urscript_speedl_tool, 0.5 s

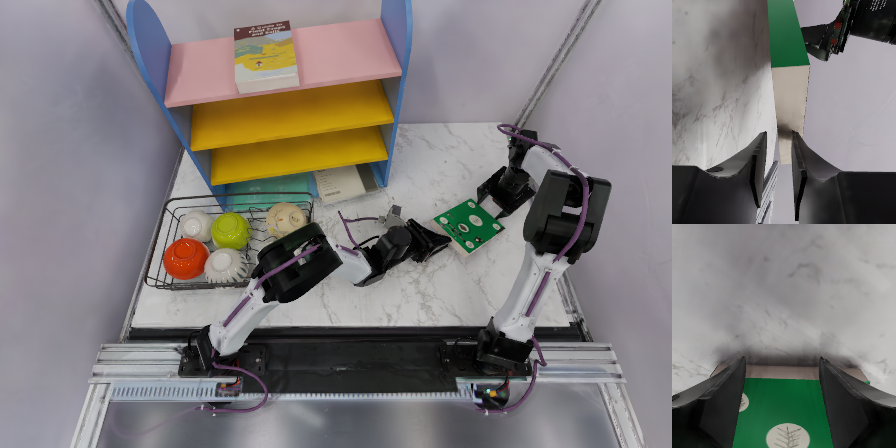R 425 834 523, 12 98 13, 60 3 -80, 60. L 259 794 396, 80 25 54, 22 -97 12, 20. Camera 859, -3 87 50, 100 3 0

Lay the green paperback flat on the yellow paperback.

speedl(in_tool([-0.016, 0.002, 0.003, -0.02, -0.07, 0.01]), a=5) # right
rq_move(70) # right
speedl(in_tool([0.000, 0.016, 0.001, -0.32, 0.01, -0.01]), a=5) # left
rq_move(190) # left
